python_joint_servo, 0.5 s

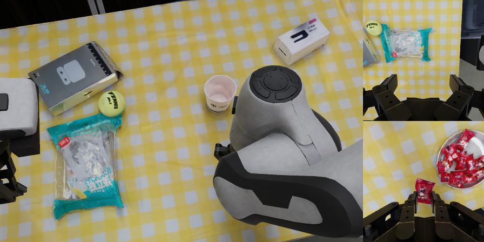R joints 25 -8 -5 -163 1 151 -6, 325 -129 105, -6 0 -100, -34 -94 2, 22. L joints 0 -41 1 -154 0 113 45, 332 252 321, 2 -2 -100, -100 -1 -2, 85. Camera 114 35 880, 40 -6 -91, -16 -99 0
right.servo_j([0.428, -0.146, -0.083, -2.847, 0.016, 2.641, -0.103])
right.gripper.move(0.022)
left.servo_j([-0.003, -0.718, 0.019, -2.683, -0.003, 1.977, 0.790])
left.gripper.move(0.085)

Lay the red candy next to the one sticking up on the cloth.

right.servo_j([0.429, -0.195, -0.046, -2.908, -0.015, 2.713, -0.022])
right.gripper.move(0.000)
